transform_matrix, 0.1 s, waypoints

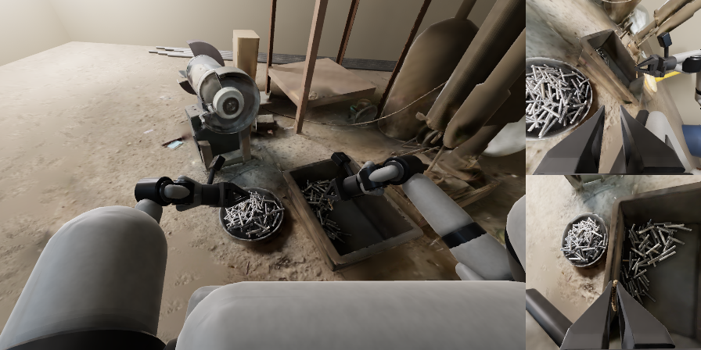R 499 -150 207, 36 45 -81, 41 -86 -30, 7. L 465 115 245, 32 -83 -46, -48 -56 68, 23. Base. Camera 65 59 748, 69 0 -72, 0 -100 0
right matrix: 0.837 0.412 0.360 0.499 0.229 -0.861 0.454 -0.150 0.497 -0.298 -0.815 0.207; gripper: 0.007
left matrix: 0.817 -0.479 0.322 0.465 -0.001 -0.559 -0.829 0.115 0.577 0.677 -0.458 0.245; gripper: 0.023
base: 0.000 0.000 0.000

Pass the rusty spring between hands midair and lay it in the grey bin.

right matrix: 0.850 0.391 0.352 0.501 0.274 -0.900 0.339 -0.183 0.449 -0.191 -0.873 0.177; gripper: 0.001
left matrix: 0.818 -0.475 0.323 0.465 -0.001 -0.563 -0.826 0.115 0.575 0.676 -0.462 0.245; gripper: 0.024
